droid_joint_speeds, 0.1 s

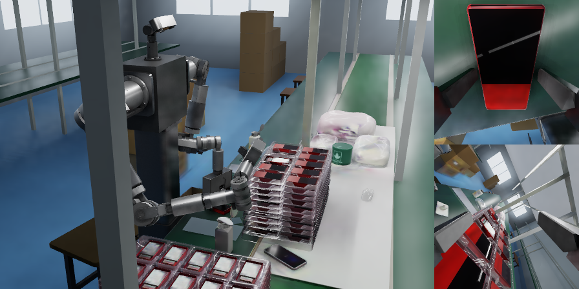R joints 131 -79 -118 -68 116 74 -141, 430 -3 354, -9 99 5, 47 0 88, 80. L joints -82 -101 157 -106 12 113 -42, 235 103 20, -1 -1 -100, -35 -94 1, 76. Camera 857 -1616 978, -32 88 -34, 94 34 0

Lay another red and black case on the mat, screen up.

[0.00, 0.00, 0.00, 0.00, 0.00, 0.00, 0.00, 0.00, 0.00, -0.02, -0.01, -0.02, 0.00, 0.01, 0.00, 0.05]
